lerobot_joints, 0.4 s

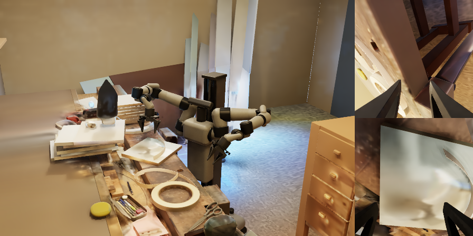R joints -107 59 -67 -95 13 -84 -85, 371 -120 152, 19 10 -98, -43 90 1, 76. L joints -100 114 -79 -118 -10 -44 -41, 350 320 102, 60 -27 -75, -49 62 -61, 34. Torso joints 323. Base. Camera 1643 1254 913, -70 -63 -34, -67 74 0
{"right_j1.pos": -107.4, "right_j2.pos": 58.9, "right_j3.pos": -67.3, "right_j4.pos": -95.4, "right_j5.pos": 12.5, "right_j6.pos": -83.9, "right_j7.pos": -84.6, "right_grip.pos": 84, "left_j1.pos": -100.0, "left_j2.pos": 114.2, "left_j3.pos": -79.1, "left_j4.pos": -117.9, "left_j5.pos": -10.0, "left_j6.pos": -44.5, "left_j7.pos": -40.8, "left_grip.pos": 38, "t1.pos": 323.1, "forward.pos": 0.0, "left.pos": 0.0, "turn_left.pos": 0.0}

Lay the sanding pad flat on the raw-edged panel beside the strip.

{"right_j1.pos": -112.2, "right_j2.pos": 62.3, "right_j3.pos": -74.5, "right_j4.pos": -89.7, "right_j5.pos": 12.2, "right_j6.pos": -88.3, "right_j7.pos": -82.6, "right_grip.pos": 86, "left_j1.pos": -100.0, "left_j2.pos": 114.2, "left_j3.pos": -79.1, "left_j4.pos": -117.9, "left_j5.pos": -10.0, "left_j6.pos": -44.5, "left_j7.pos": -40.8, "left_grip.pos": 39, "t1.pos": 323.1, "forward.pos": 0.0, "left.pos": 0.0, "turn_left.pos": 0.0}
